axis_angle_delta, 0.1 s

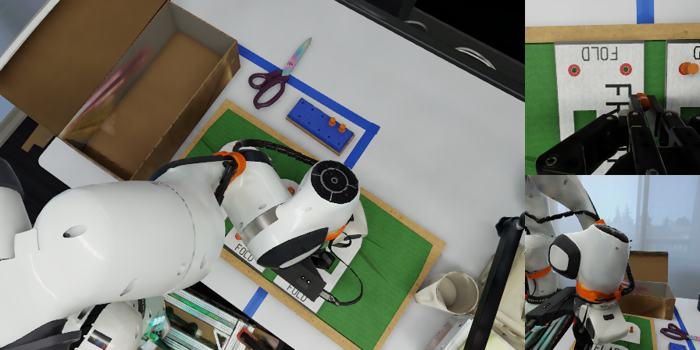R 247 -266 92, -23 4 -97, 19 98 0, 12. Camera 142 -297 1051, 22 17 -96, 45 -89 -5

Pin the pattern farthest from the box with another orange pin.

position: -3.0 -0.9 -1.8; rotation: 0.07 -0.99 0.07 1.5; gripper: 0.0
